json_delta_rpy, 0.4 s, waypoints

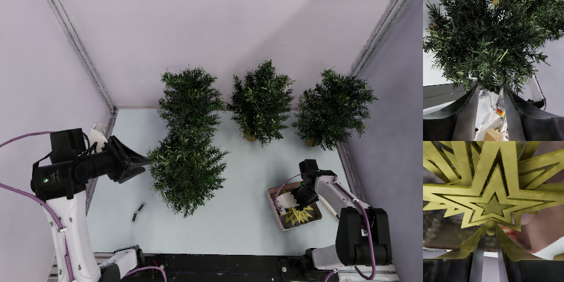R 254 -335 33, 0 2 -100, 91 42 1, 17. L 225 235 388, 61 -53 -59, 28 -56 78, 35. Camera -82 33 980, 55 2 -84, 2 -100 -1

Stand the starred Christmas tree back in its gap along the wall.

{"right": {"position": {"x": -1.6, "y": 11.7, "z": 42.9}, "rotation": {"roll": 2.1, "pitch": -0.3, "yaw": -1.5}, "grip": 0.00}, "left": {"position": {"x": 23.9, "y": -19.4, "z": -24.6}, "rotation": {"roll": 0.2, "pitch": -0.1, "yaw": 0.0}}}
